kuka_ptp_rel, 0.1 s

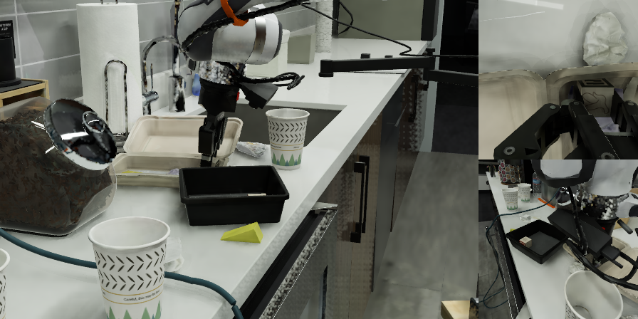R joints -42 46 -16 -77 23 129 -53, 605 477 26, 4 16 -99, -97 23 0, 30. Camera -614 445 385, 96 -2 -28, -2 -100 0

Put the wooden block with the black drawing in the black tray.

PTP_REL {A1 0.05, A2 0.00, A3 -0.07, A4 -0.03, A5 0.05, A6 -0.01, A7 -0.06}
GRIP(0.0)
